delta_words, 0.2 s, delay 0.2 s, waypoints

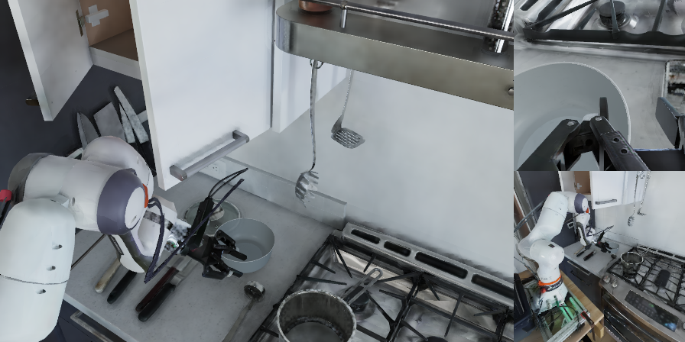R -44 988 899, 88 48 -8, -20 21 -96, 50. Camera 1048, 0 60 80, 100 0 0

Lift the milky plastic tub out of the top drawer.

R right 1 down 3 away 6 tipaway 1 ccw 1 tipleft 1 close 40
